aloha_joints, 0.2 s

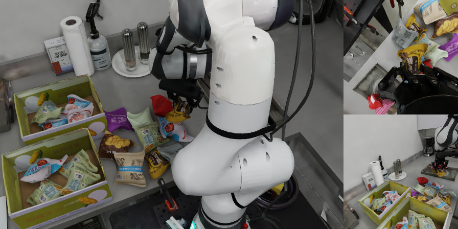R joints -15 13 2 -144 8 152 27, 432 -88 172, -8 11 -99, 73 68 2, 48. Camera -301 267 1103, 59 -25 -76, -40 -92 -1
[-0.260, 0.235, 0.028, -2.508, 0.134, 2.651, 0.473, 0.54]

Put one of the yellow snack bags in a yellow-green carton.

[-0.115, 0.127, 0.097, -2.613, 0.088, 2.705, 0.692, 0.54]
